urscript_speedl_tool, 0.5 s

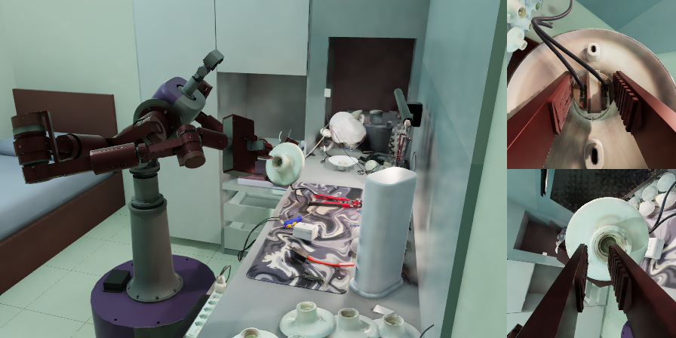R 42 411 1265, 72 37 59, 2 83 -55, 17. L 101 466 1318, 8 -19 -98, 47 -86 20, 34. Base. Camera 754, 0 34 94, 100 0 0

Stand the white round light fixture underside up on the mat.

speedl(in_tool([0.000, 0.000, 0.000, 0.00, 0.00, 0.00]), a=5) # right
rq_move(210) # right
speedl(in_tool([0.029, -0.004, -0.001, 0.08, 0.05, 0.20]), a=5) # left
rq_move(255) # left
set_base([0.000, 0.000, 0.000])
